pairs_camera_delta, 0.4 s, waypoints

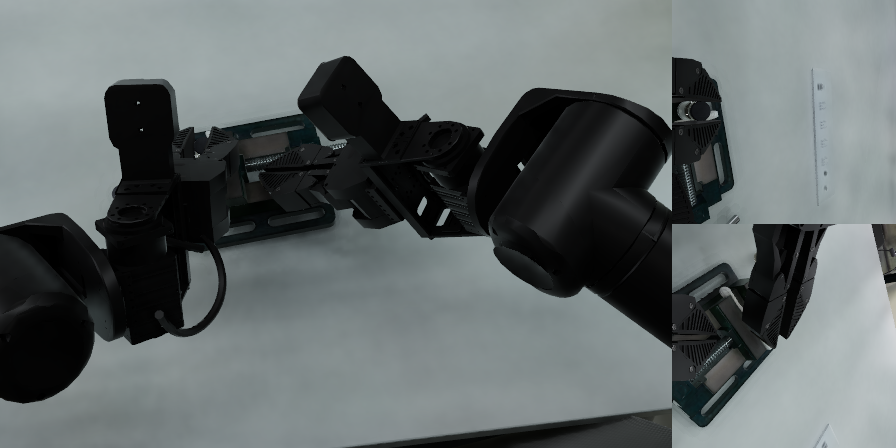R -58 -45 828, -65 -1 76, 46 -80 38, 5. L -132 -79 823, -1 -41 91, 100 -1 1, 18. Camera 771, 0 -44 -90

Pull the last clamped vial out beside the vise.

R: position x=+3 y=+4 z=+4 rotation rx=-0.6 ry=+0.8 rz=-0.1 grip=-1 | L: position x=+1 y=-8 z=-9 rotation rx=+0.0 ry=+0.1 rz=-0.1 grip=-10
